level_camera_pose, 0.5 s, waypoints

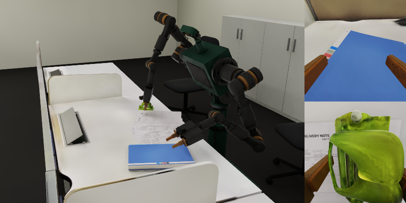R -42 753 1955, -17 98 -2, 12 4 99, 59. L 95 714 1368, -88 35 -31, -33 1 94, 72. Camera 812, 0 34 94, 100 0 0
R489688739483598498512504599059 L524678592412535469467501594072

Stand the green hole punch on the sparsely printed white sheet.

R512693735483599501510500599053 L524678592412535469467502594071
